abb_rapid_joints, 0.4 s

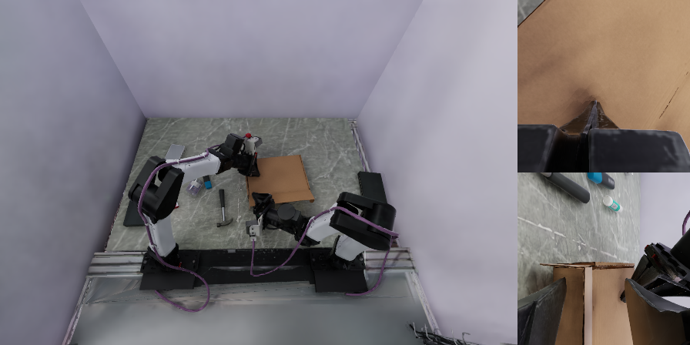R joints 62 94 14 63 2 -69, 208 0 83, 49 83 -28, 43 5 90, 56. L joints -33 109 69 -6 26 -12, 341 -16 79, 27 -71 -65, -61 -65 46, 0. Camera -124 5 855, 52 -3 -86, -2 -100 2
T_ROB_R: MoveAbsJ [62.1,93.5,13.9,63.3,2.3,-69.3], vmax, fine, tool0;
T_ROB_R: g_MoveTo 56.5;
T_ROB_L: MoveAbsJ [-33.1,109.5,69.0,-6.3,26.2,-11.7], vmax, fine, tool0;
T_ROB_L: g_MoveTo 0.0;

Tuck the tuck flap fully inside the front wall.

T_ROB_R: MoveAbsJ [61.9,93.3,13.8,63.1,1.8,-69.9], vmax, fine, tool0;
T_ROB_R: g_MoveTo 56.1;
T_ROB_L: MoveAbsJ [-33.3,109.6,69.3,-7.7,25.2,-11.8], vmax, fine, tool0;
